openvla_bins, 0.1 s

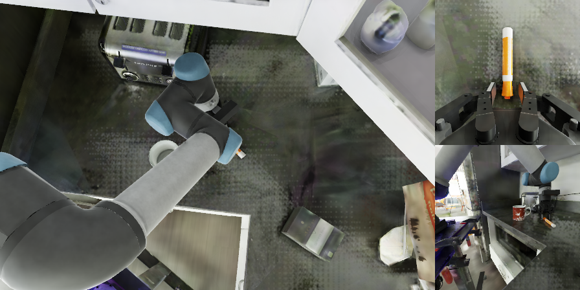R 6 -42 952, 24 49 84, -72 67 -19, 38. Camera 930, 0 -26 -96

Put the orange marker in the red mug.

128 128 128 128 128 128 0
